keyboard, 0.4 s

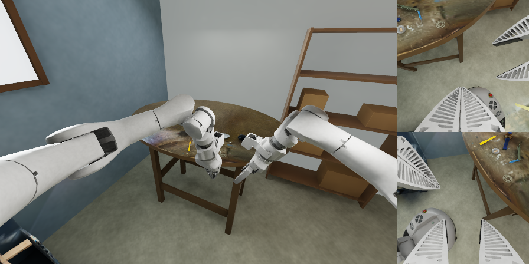R 196 529 527, -35 90 26, 59 0 81, 75. L 73 529 523, 20 94 27, 81 0 -59, 0. Base. Camera 609, 1 50 87, 100 -1 0

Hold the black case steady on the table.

R> x1 B 18 -7 -0.2
